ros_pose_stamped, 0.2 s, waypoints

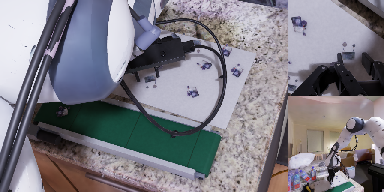R 571 -19 30, -1 1 -100, -27 96 2, 39. Camera 9 -204 863, 51 19 -84, 10 -98 -16
pose: {position: {x: 0.5706, y: -0.0187, z: 0.0298}, orientation: {x: 0.134, y: -0.991, z: -0.008, w: 0.005}}
gripper: {position: 0.0387}

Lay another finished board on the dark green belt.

pose: {position: {x: 0.5744, y: -0.0217, z: 0.0213}, orientation: {x: 0.130, y: -0.991, z: -0.002, w: 0.002}}
gripper: {position: 0.0385}
